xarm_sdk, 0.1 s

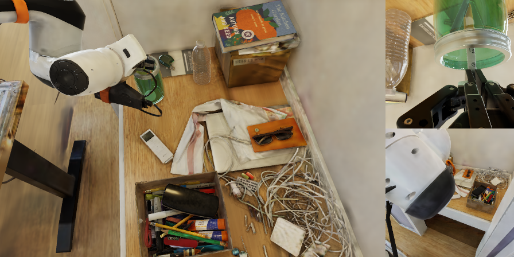R 605 181 189, 28 72 -64, -93 36 0, 8. Camera 720 -371 769, 3 46 -89, 100 -7 0
arm.set_servo_cartesian([605.4, 181.3, 189.4, -179.6, 50.3, -110.9])
arm.set_gripper_position(78)

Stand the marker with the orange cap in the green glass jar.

arm.set_servo_cartesian([606.7, 181.9, 175.3, -177.3, 50.4, -107.6])
arm.set_gripper_position(0)
